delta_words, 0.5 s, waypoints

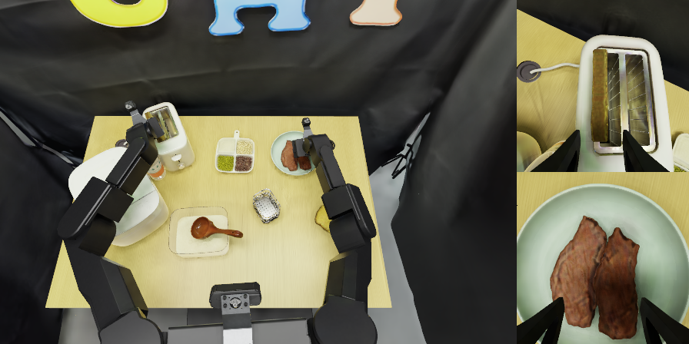R 177 1067 596, -18 92 36, 97 11 20, 63. L -377 917 595, -16 75 64, 90 -15 40, 34. Camera 1149, 0 91 42, 100 0 0

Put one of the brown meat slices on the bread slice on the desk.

R right 8 down 57 away 1 tipnear 1 open 1 L right 0 close 1
